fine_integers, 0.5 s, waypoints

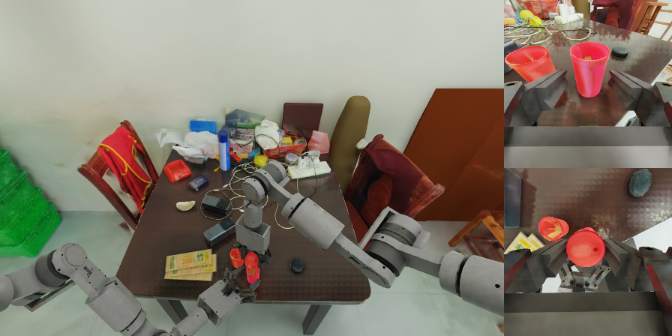R 481 -2 135, 0 1 -100, -49 -87 0, 50. L 467 9 46, 68 -58 -46, -65 -76 0, 60. Base. Camera 105 -1 900, 73 0 -68, -1 -100 0
48057,-233,13485,-30328,8024,50,5026,46673,934,4579,22602,-8350,13830,6007,0,0,0

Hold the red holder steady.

48154,-327,11964,-30294,8161,49,4422,46646,739,4209,22614,-8308,13953,6164,-1,-3,1
